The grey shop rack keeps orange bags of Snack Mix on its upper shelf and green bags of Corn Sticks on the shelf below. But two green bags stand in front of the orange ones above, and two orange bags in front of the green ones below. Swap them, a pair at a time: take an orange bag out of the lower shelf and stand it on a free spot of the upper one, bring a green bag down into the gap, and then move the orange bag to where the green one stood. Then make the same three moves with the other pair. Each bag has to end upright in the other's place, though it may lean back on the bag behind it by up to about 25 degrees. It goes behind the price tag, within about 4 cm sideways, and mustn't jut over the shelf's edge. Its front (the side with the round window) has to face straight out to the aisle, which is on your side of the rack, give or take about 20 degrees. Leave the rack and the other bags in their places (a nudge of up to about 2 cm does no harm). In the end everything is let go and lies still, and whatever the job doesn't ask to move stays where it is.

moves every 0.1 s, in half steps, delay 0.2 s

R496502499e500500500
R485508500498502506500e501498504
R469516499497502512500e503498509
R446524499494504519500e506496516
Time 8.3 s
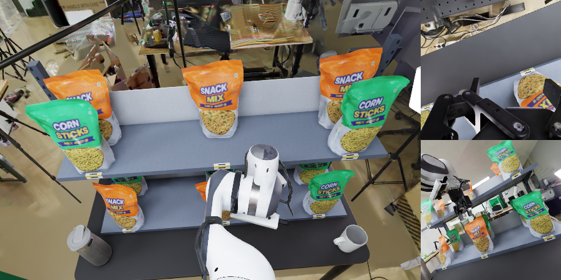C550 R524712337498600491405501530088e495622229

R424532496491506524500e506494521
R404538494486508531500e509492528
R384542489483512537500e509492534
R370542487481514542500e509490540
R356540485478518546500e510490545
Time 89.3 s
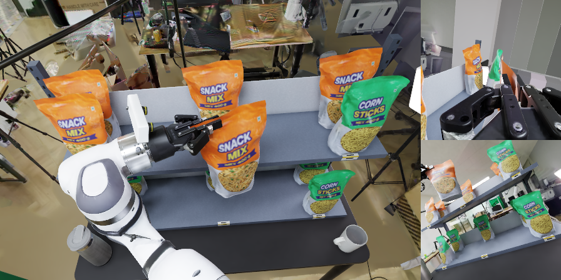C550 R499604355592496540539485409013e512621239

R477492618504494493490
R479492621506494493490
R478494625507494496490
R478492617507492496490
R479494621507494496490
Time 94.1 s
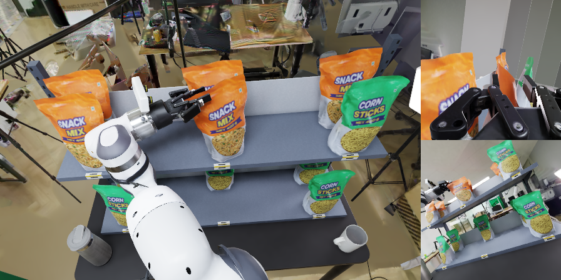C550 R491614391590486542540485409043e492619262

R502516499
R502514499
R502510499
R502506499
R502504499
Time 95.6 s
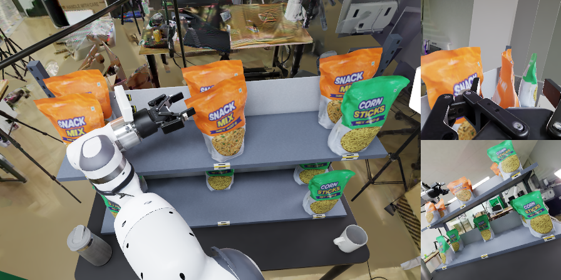C550 R478617386587488547545485412088e491619261

R430496461
R449496445501506498500
R467496428500506500500
R477496410500506500500
R485494423
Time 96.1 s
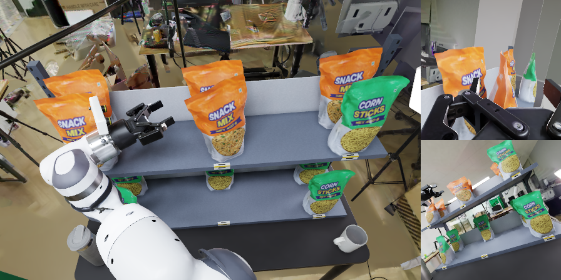C550 R465617378586488550548486414089e489619259

R507496414
R523498409502506501500
R535500398
R530500413
R552502432502502501500
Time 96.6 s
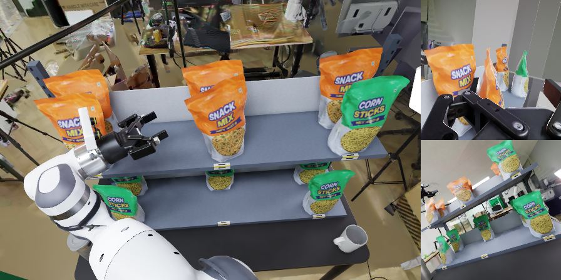C550 R463617365587489549548486413089e492619255

R574504449503502503500
R594506459
R578506469
R583508481
R583508493502500501500
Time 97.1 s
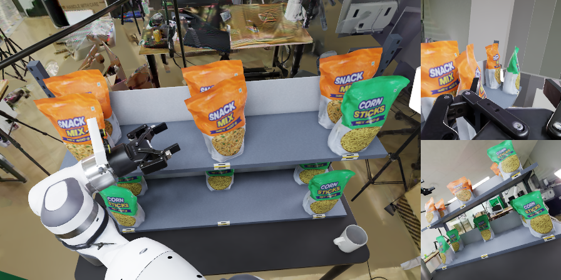C550 R473617356587491548547488412089e502619248

R594508501503498503500
R579502502
R583498502
R585496502505498497500
R593494504507498498500
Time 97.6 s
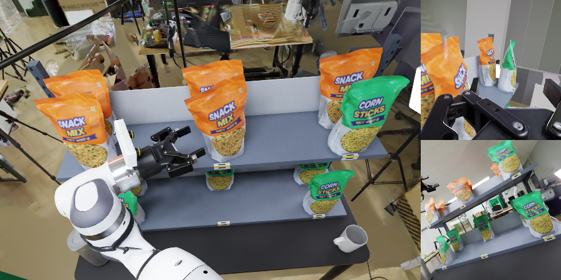C550 R488620355588495547546489412089e513621241

R576492504506498495500
R579490502506498495500
R582490504506498495500
R593490504506498495500
R578488504506498495500
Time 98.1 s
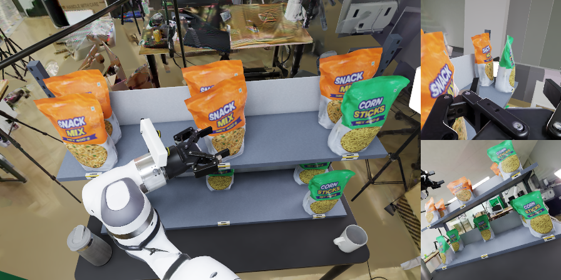C550 R503622355588497547547492412089e522624235

R580488503506498495500
R583488502506498495500
R591488502504498495500
R577488502504500495500
R581488501502500494500
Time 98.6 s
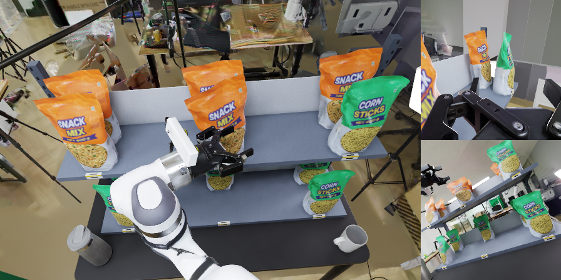C550 R518624357588498547547495412089e529628229

R583486502502500492500
R593486503502500492500
R579484501500500492500
R581484501500498494500
R583484502500498494500
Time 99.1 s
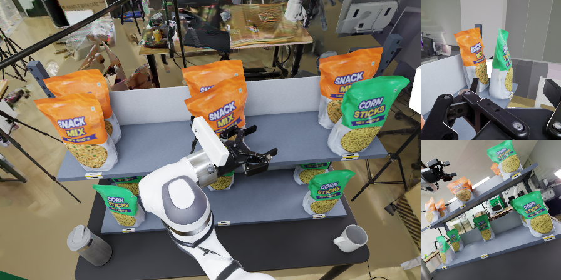C550 R533625358588500547547498412089e535633223

R595484503500500494500
R581484501500500492500
R582484505500500492500
R582484512500500492500
R592486519498502491500
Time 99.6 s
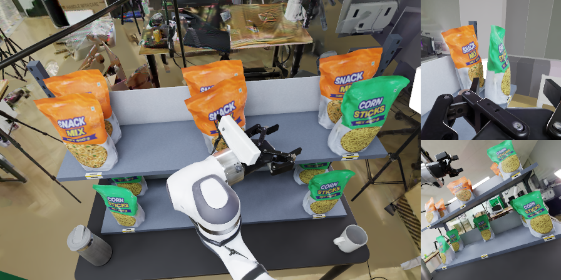C550 R548627359588502548548500412089e539637218

R576484516498502491500
R578480525498502491500
R580474534500502492500
R586474542500502492500
R576472539498504491500
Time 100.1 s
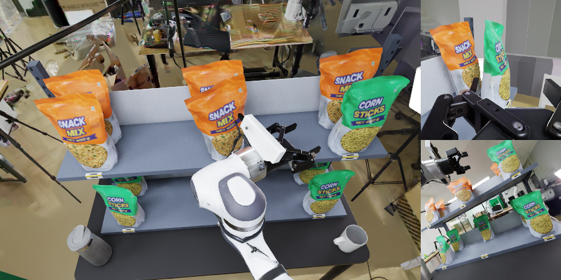C550 R562630362587503549549501413089e541640217

R567472541498504491500
R556470542499504489500
R548468541500504487500
R542468540500504487500
R535468536501504490500
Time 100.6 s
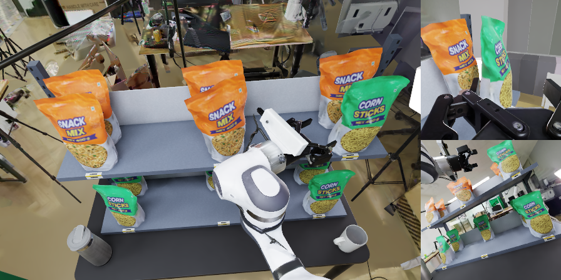C550 R573631368587504550550502413089e542640219

R530468532501504490500
R527468529501504490500
R525468528503504490500
R526468526503504490500
R526468526503504490500
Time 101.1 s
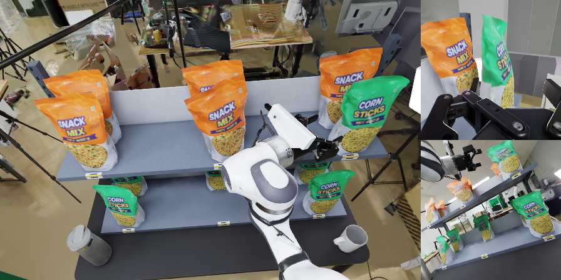C550 R578631371587505549549501413089e542638221

R520468523501504490500
R517468520501504488500
R512468516501504488500
R511468514501504488500
R509468513503504490500
